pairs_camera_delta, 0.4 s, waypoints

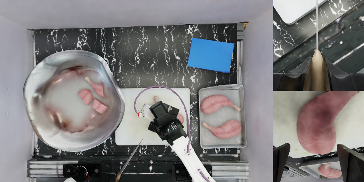R 157 143 782, 1 -1 100, 38 -93 -1, 87. L -87 413 757, 42 -66 62, 84 54 1, 20. Camera 852, -1 2 -100

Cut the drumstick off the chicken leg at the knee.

R: position x=+4 y=+0 z=-9 rotation rx=-2.0 ry=-5.5 rz=+23.9 grip=-40 | L: position x=+0 y=+0 z=+0 rotation rx=+0.1 ry=-0.1 rz=+0.0 grip=-20
